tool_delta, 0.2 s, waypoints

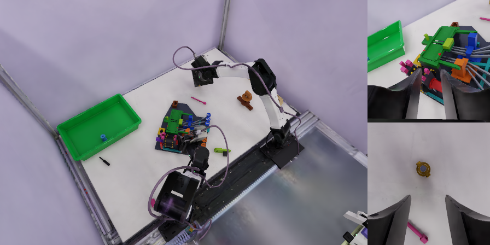R 99 991 939, -11 75 66, 97 -5 22, 55. L -11 906 530, -37 3 93, 88 33 34, 33. Camera 1055, 0 83 55, 100 0 0

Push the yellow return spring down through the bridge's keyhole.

R518492500504507504501 L501500500499500500499
